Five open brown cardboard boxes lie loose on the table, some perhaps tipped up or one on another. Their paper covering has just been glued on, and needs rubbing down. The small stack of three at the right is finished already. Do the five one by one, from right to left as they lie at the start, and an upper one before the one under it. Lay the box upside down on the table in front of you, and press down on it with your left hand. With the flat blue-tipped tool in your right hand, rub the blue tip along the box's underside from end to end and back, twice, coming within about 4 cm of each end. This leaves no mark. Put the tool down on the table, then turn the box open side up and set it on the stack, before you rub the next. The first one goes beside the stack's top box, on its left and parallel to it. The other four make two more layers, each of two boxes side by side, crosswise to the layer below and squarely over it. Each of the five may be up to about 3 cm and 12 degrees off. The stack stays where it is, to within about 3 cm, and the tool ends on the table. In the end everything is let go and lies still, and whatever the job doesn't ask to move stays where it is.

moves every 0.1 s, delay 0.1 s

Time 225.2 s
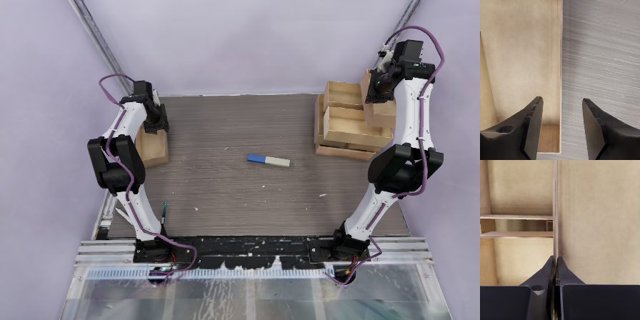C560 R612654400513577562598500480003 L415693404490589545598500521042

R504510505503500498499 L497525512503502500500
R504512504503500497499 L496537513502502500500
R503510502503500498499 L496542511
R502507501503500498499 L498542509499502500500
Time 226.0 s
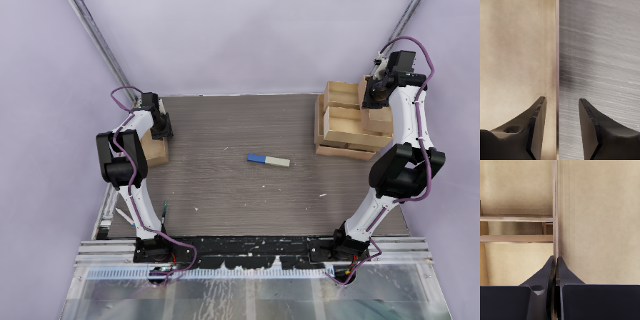C560 R613661400514577563598499480004 L415709407491589545598499521034

R496489485494499502521 L498499497498501500472
R495479479492499502500 L499499496498501500474
R493460480495497501500 L502487493497504500477
R491453482498496500500 L505477490496507500500
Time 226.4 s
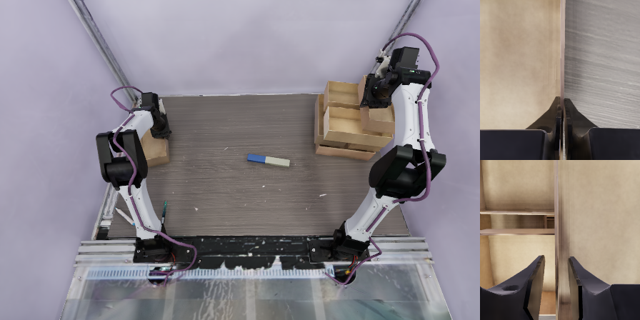C560 R612655398514576563598499480027 L415709407491589545598499521003

R481473482501492499500 L518467479496516499500
R471497482503488498500 L530458468496523499500
R456530469501485497500 L548454459501533499500
R442534463506481496500 L561453454506541500498
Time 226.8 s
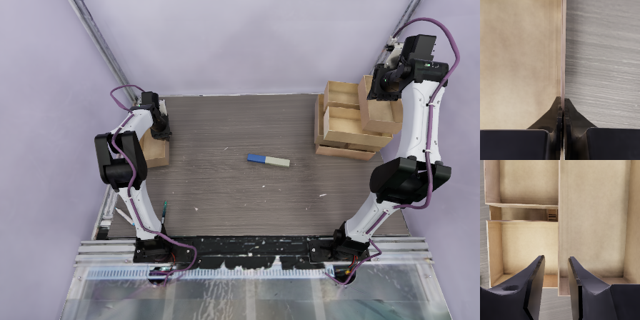C560 R609646392514573566598497483027 L419705401497591541599499510003

R435531462511477495500 L568462443505545499498
R435528464514474495500 L569470437502547499498
R437531469516468495492 L567477436501546500498
R437539471515463494492 L566482435500546500498
